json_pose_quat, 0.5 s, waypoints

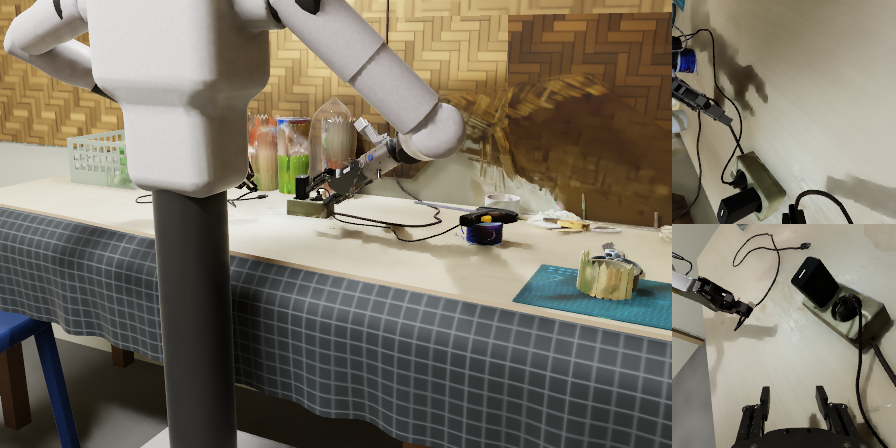R 391 -50 81, 3 84 -54, 65 -42 -63, 47. L 388 134 83, 35 -61 -71, -42 58 -70, 6. Camera -920 -738 408, 87 43 -26, 44 -90 0
{"right": {"position": [0.391, -0.050, 0.081], "rotation": [0.446, -0.824, -0.301, -0.179], "gripper": 0.047}, "left": {"position": [0.388, 0.134, 0.083], "rotation": [0.083, -0.270, 0.885, -0.370], "gripper": 0.006}}

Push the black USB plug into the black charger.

{"right": {"position": [0.374, -0.050, 0.076], "rotation": [0.484, -0.840, -0.212, -0.119], "gripper": 0.048}, "left": {"position": [0.403, 0.119, 0.096], "rotation": [0.020, -0.484, 0.745, -0.459], "gripper": 0.000}}
